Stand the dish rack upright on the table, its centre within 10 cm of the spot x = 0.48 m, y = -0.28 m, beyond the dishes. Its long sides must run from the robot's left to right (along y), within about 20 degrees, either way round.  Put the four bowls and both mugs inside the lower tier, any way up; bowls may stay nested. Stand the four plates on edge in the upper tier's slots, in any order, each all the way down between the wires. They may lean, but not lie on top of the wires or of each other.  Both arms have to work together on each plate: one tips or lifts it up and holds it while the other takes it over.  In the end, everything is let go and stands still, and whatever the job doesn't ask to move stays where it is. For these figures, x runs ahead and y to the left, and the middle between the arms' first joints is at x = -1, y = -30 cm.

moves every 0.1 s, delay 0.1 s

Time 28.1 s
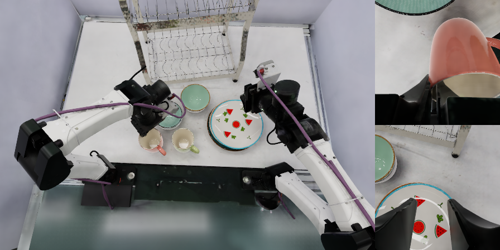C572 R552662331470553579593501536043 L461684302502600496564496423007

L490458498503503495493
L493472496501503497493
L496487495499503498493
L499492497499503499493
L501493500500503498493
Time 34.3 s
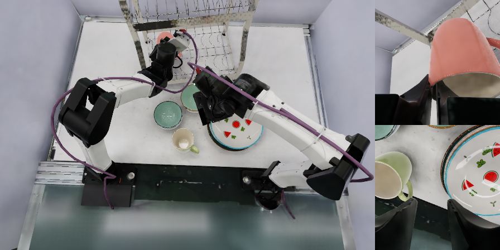C572 R519664310481595527593509535043 L472671392493526596573567487007

L500472550515499492493
L501478539514499492493
L503483526513499493493
L504490514511499494493
L505493509511499494493
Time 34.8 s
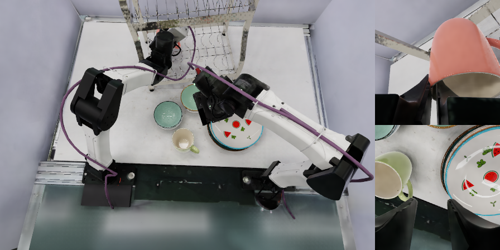C572 R519664310481595527593509535043 L471674404493526596573567487007

L505492508511499494493
L504490508512499494493
L504494506511499494493
L503493506510498495493
L502495504509498495493
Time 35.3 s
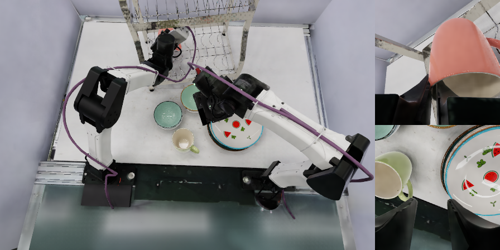C572 R519664310481595527593509535043 L472677405494525597573567487007

L501497503508498496493
L501500503507498496493
L500502502507498496493
L500504501506498497493
L500503501506498497493
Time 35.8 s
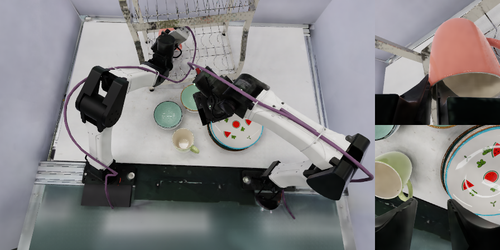C572 R519664310481595527593509535043 L473678406495524597574566487007

L499502501506498497493
L499502500505498497493
L499502500505498497493
L499502500505498497493
L499502500505498497493
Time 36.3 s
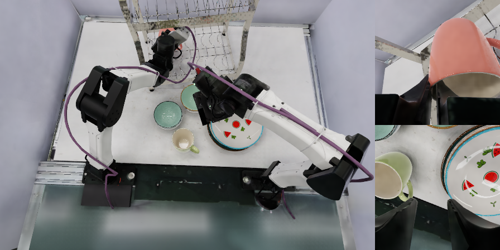C572 R519664310481594527593509535043 L473678406495523597574566488007

L499502500505498498493
L499502500505498498493
L499502500505498498493
L499502500505498497493
L499502500505498497493
L499501500504498498493
L499501500504498498493
L499501500504498498493
L499501500504498498493
L499500500504498498523
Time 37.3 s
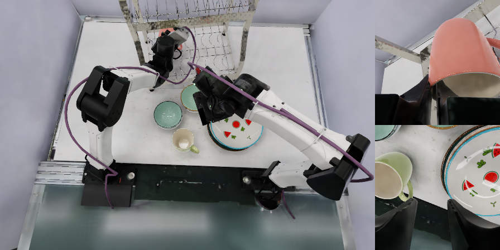C572 R519664310481594527593509535043 L473678406495522597575566489007

L499500500503498498523
L501494486503498498522
L502490472503498498500
L504484459504498498500
L507468454507498497500
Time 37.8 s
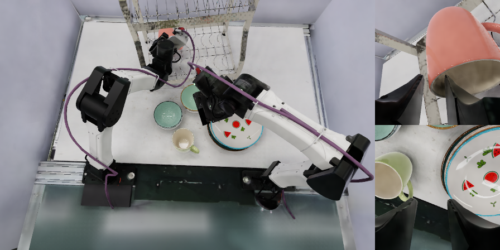C572 R519664310481594527593509535043 L471683402494526596573567486030

L510458454510498495500
L508459454510497494500
L504468454509496493500
L501476466508496493500
L501480466508496493500
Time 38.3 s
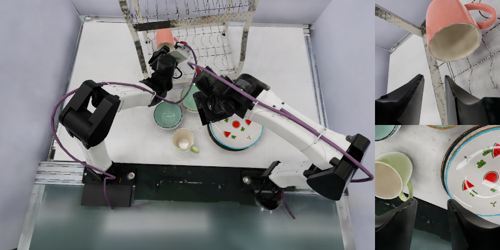C572 R519664310481594527593509535043 L473677384495525597571569485030

L501480463508496492500
L502481455507496492500
L503479463508496492500
L502477464506497489500
L497481462503498488500
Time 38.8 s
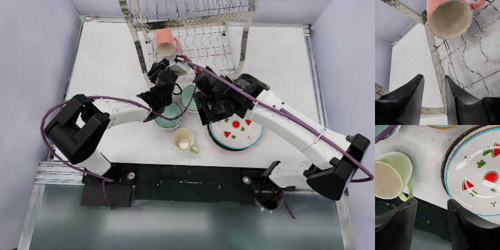C572 R519664310481594527593509535043 L474674369496524597571569486030

L493485454499499487500
L494486463500499489500
L495487462496502485500
L492492461491504483500
L491498466490504486500
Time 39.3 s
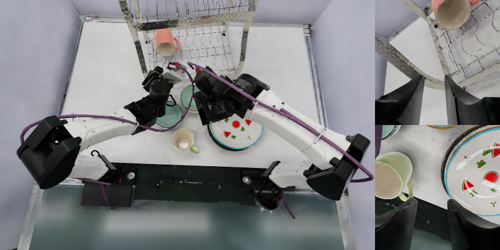C572 R519664310481594527593509535043 L471667356501526597578560483030

R488501491492500498500 L493496467489506483506
R476502482485500496500 L495500469487508482506
R476503482485500495500 L496507475487507486505
R475513477480501491500 L492504473486507484500
R481518473477502488500 L493503472485509482500
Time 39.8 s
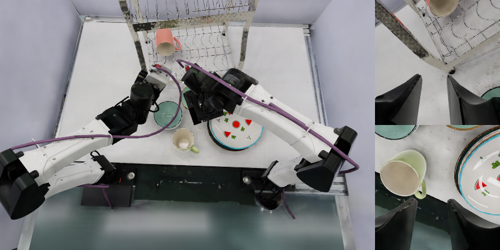C572 R511662308479596520592513536043 L467662346514536592585544470036

R486514477480502490500 L495504476487507485500
R492522482484502489500 L497499476488507484500
R502526485487502488500 L501499478489508485500
R504527489489502487500 L501499479488508485500
R503525492491502489500 L501494484492506486500
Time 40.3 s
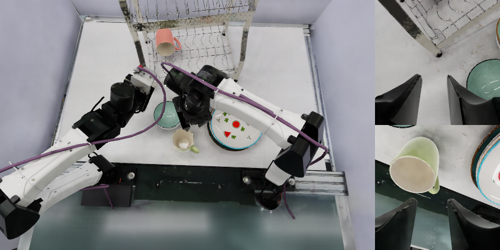C572 R504668304487599503593511534043 L462663337527547584587526458036

R503517494493502491500 L504490486493506487505
R504509495495502494500 L505490488495505488505
R505505495496501495500 L505489490495505489500
R505505495496501495500 L504488491497504489500
R505505495496501495500 L504488492497504489500
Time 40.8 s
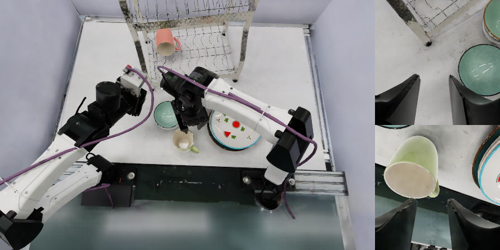C572 R504672303492600500594508533043 L460662332536552577586513451041

R505505495496501495500 L504487493497503489500
R505505495496501495500 L504487493498503490500
R505505495496501495500 L505487496499502491500
R505505496496501496500 L506489498500502493500
R504504497497501497500 L505489501501501494500
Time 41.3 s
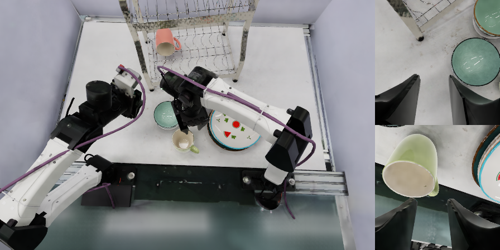C572 R504672303494600498594507532043 L459661329542554573585505448041

R503502498 L505489503502500495500
L504489504503499495500
L504489504503499496500
L504489504503499495500
L504489504503499495500
L504489504503499495500
L504489505503499496500
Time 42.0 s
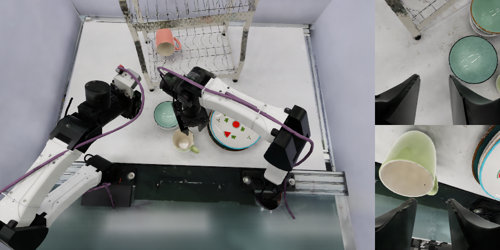C572 R505673302495600496595506532043 L460662328544555571584503446041

L504489505503499496500
L504489505503499496500
L503489505503499496500
L503490505503499496500
L503490505503499497500
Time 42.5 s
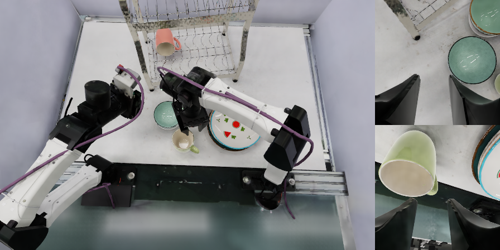C572 R505673302495600496595506532043 L460661328544555571585502447041

L503490505503499497500
L503490505504499497500
L503490505503499497500
L503490504503499497500
L503491504503499497500
L503491504503499497500
L503491505503499497500
L503491505503499497500
L503491504503499497500
L503491504503499497500
R501508496 L503491505503499497500
R502516492 L503491504503499497500
R501523491 L503491504503499497500
R497522493502500502500 L503491504503499497500
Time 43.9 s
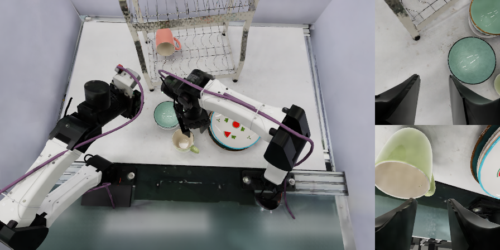C572 R507677300499600493595503531043 L460661328544555571585502447041

R491520497504499505500 L503491505504499497500
R488519500505499506500 L503491505504499497500
R488520503505499507494 L503491504504499498500
R487520504505499507494 L503491505503500498500
R488513504504499506481 L503492505503500498500
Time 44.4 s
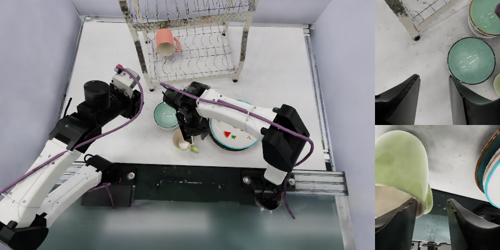C572 R508687297501600492595502531040 L460661328544554572585501447041

R489505504504499506485 L503492505503500498500
R490500503503499505489 L503493505503500498500
R493499502503499503500 L503493505503500498500
R494499502502499503500 L503493504503500498500
R494499502503499503500 L503493504503500498500
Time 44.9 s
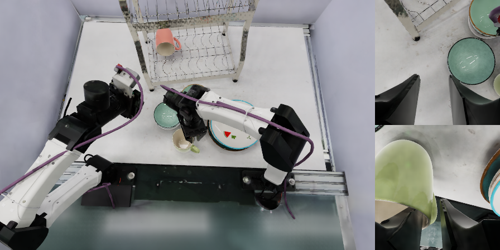C572 R506690298497600493595504531023 L460661328544554572585501447041

R495499502503499503487 L503493505503500498500
R495499502503499503487 L503493505503500498500
R495498502503499502491 L503493505503500498500
R496498502502499502500 L503493504503500498500
R496498502502499502500 L503493505503500498500
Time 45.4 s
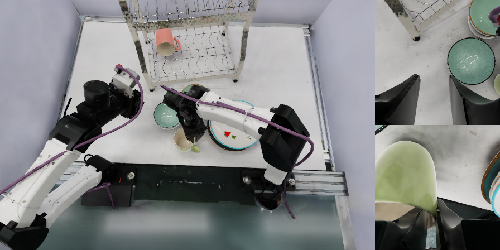C572 R506690298497600493595505531011 L460661328544554572585501447041

R496498502502499502500 L503493504503500498500
R496498502502499502500 L503493504503500498500
R496498502502499502500 L503494504503500498500
R496498502502499502500 L503494504503500498500
R496498502502499502500 L503494504
R496498502 L502495503
R497498501502500502490 L502495503
R498498501502500501490 L502495503
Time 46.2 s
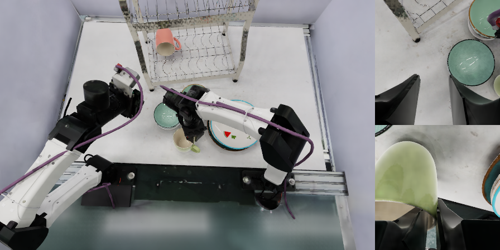C572 R506690298496600494595505531010 L460660328544553572585501447041

R499498501502500501492 L502495503
R499498501501500501492 L502495503
R499498501501500501492 L502495503
R501490500 L502495503
R503483499 L502497502
R505471499 L501498501
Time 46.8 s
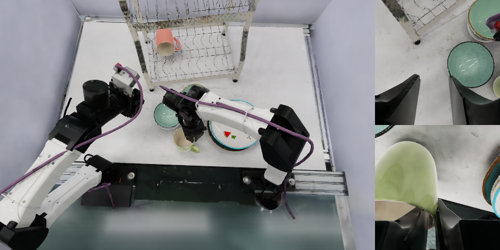C572 R505690298496600494595505532009 L460659329545552573585501447041

R507459498
R506442498503500505492
R504430499504500508492
R504442498504500508492
R505460498502500505492
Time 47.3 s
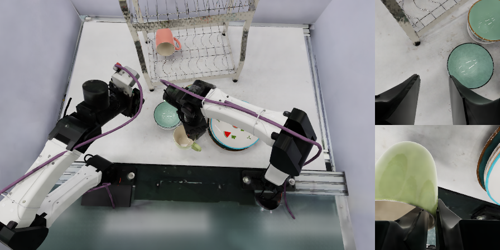C572 R506678298494600497595507532009 L461659329545551573585501447041

R506480497
R505489498
R502490500
R501490501
R500490501
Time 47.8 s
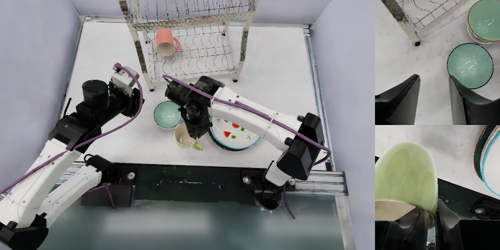C572 R507673297492600498594508532009 L461659329545551573585501447041

R500490501
R499490501
R498491502
R498491502
R498491502
R498491502
R498491502
R498491502
R498491502
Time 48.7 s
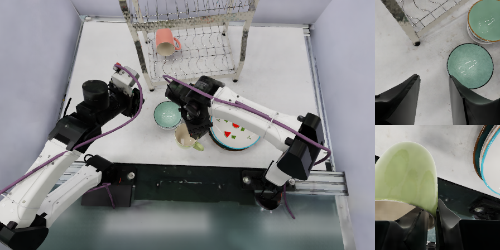C572 R508673297493600498595508532009 L461659329545551573585501447041

R499493501
R500496500
R501497499
R501498499
R500498500
R500498500
R500497500
R500498500
R500498500
R506490512506498500492
R511482524513497499492
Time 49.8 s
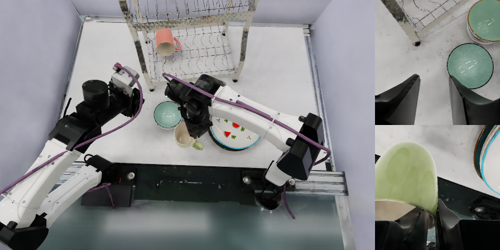C572 R507671297492600498594508532009 L461659329545551573585501447041

R514478529515496499492
R518474536519496499492 L508506494497501506500
R521473539521495499492 L515511488495503511500
R520476536520495498492 L517513486494503513500
R520476539521495498492 L515516484492502516500
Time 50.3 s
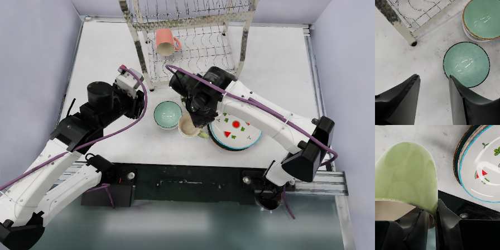C572 R512664306493599514593502537009 L465659327547552571582504443041

R519476543523495498492 L510520485491499518500
R516479540521496498492 L506519487492498518500
R516480545524495498492 L508519484492499519500
R515481549526495499492 L507518483493499520500
R511485544523495500492 L505515487494498518500
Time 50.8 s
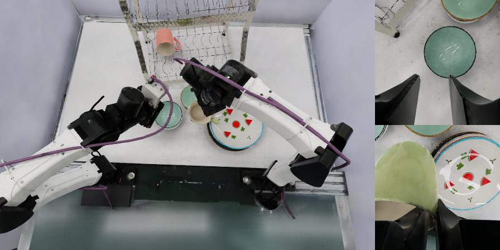C572 R520658316495594533590490542009 L474665320541566562576513436041

R515490547525496499492 L507518484493499520500
R516494550526495498492 L506519483493499521500
R512497544523496498492 L503515487494499518500
R512497549526496499492 L506517484494500520500
R511495554529496500492 L505517483494500521500
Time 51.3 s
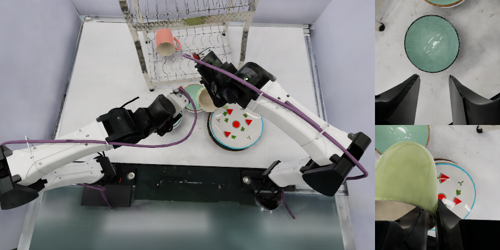C572 R527656327495586551587478545009 L482671313531577555568522430041

R508496547525496501492 L503513486495499519500
R509494552527497500492 L505519485494501520500
R506492557530496501492 L502522488494500521500
R503493550528497502492 L499518492496500518500
R504492554529497502492 L496523499498500515500
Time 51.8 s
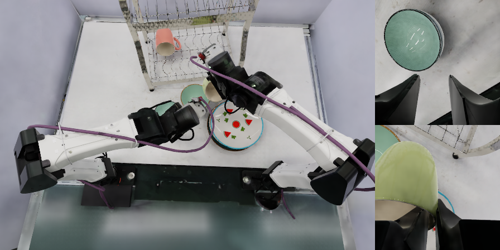C572 R533660339493574567582466546009 L489678308519586548561529426041

R501487558532496503492 L490525506499499511500
R498484554530497504492 L489521510501498508500
R496483556530497504492 L488518509501498508500
R491480559531496504492 L486512507501499507500
R489483557530496505492 L487507505501499507500
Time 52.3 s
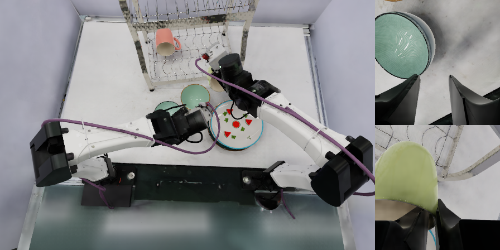C572 R537662353491558581578454542009 L491684308514588546559530425041

R487490558528496504492 L486506505501499507500
R485491557528495503492 L485506504501499508500
R483486556528495504492 L485506504501500508500
R483484557528495505492 L485506504501500508500
R484482556527496505492 L485506504501499508500
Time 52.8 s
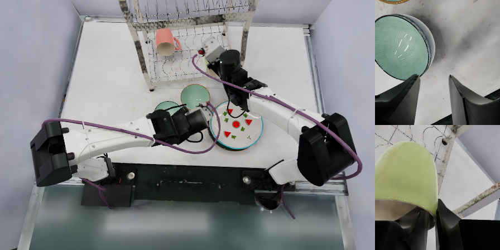C572 R535666370487541590574443537009 L492684308515587547559530425041

R486478550524497506492 L484506503501499508500
R485473552523498506492 L484506503501499508500
R484465556523498508492 L484506503501499508500
R485459549522498509492 L484506503501499508500
R487464550520499508492 L484506503500499508500
